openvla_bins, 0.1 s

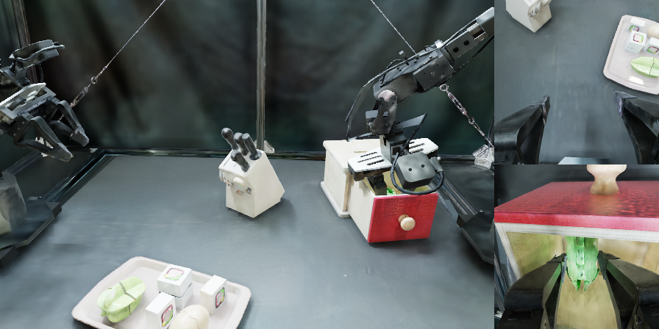R 280 68 761, 25 85 46, -96 27 2, 30. L -285 -30 662, 76 59 27, 3 38 -92, 69. Camera 416, 0 -92 -40

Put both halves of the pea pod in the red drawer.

128 128 128 128 128 128 78 128 128 128 128 128 128 255
